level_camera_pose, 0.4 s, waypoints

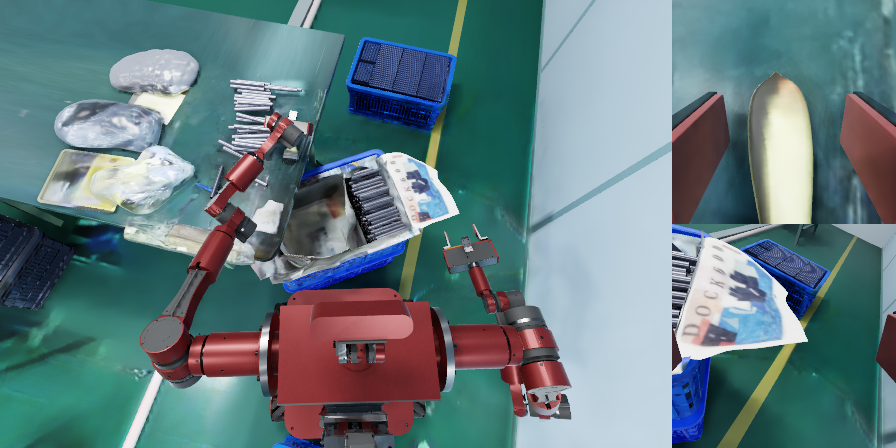R 437 1144 394, -5 38 92, 94 -28 17, 92. L -162 1097 809, 12 84 53, 98 -1 -21, 51. Camera 1124, -1 94 35, 100 1 0
R609786349495538592594472517092 L460774452512584553598499479051

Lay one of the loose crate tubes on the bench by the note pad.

R610786348 L460766452512584554598500479051
